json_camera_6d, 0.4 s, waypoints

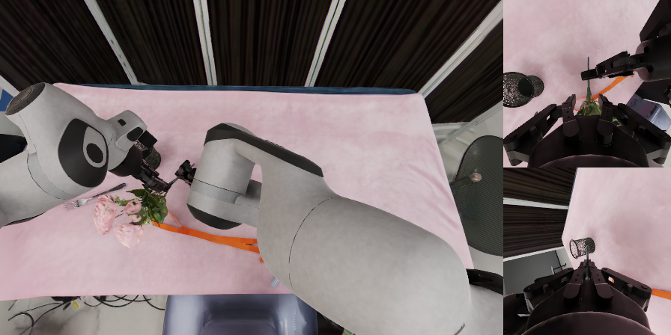R -184 19 725, -70 -19 68, 39 69 60, 2. L -234 32 683, 31 41 86, 68 53 -50, 48. Camera 829, 1 -38 -93
{"right": {"position": [-0.184, 0.019, 0.725], "rotation": [0.591, -0.694, 0.412, 0.393, 0.693, 0.604], "gripper": 0.002}, "left": {"position": [-0.234, 0.032, 0.683], "rotation": [0.662, -0.740, 0.118, 0.684, 0.532, -0.500], "gripper": 0.048}}

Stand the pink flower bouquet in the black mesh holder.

{"right": {"position": [-0.183, 0.017, 0.718], "rotation": [0.594, -0.697, 0.402, 0.395, 0.688, 0.609], "gripper": 0.000}, "left": {"position": [-0.226, 0.042, 0.702], "rotation": [0.657, -0.745, 0.115, 0.690, 0.533, -0.489], "gripper": 0.048}}
